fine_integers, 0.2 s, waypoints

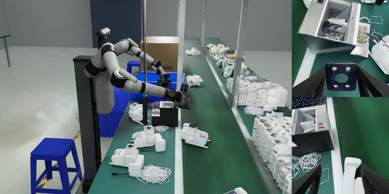R 506 -128 226, 8 82 -57, 99 -13 -5, 58. L 381 209 194, 8 -73 -67, -98 -19 10, 44. Camera 440 -1755 870, -9 93 -34, 99 10 0
50616,-12819,22579,-17727,-15091,-8754,5804,38137,20928,19364,19168,-15117,7500,4379

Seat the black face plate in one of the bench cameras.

49520,-11924,23579,-16952,-14644,-9422,5868,38438,17943,21364,18093,-14651,8424,3861
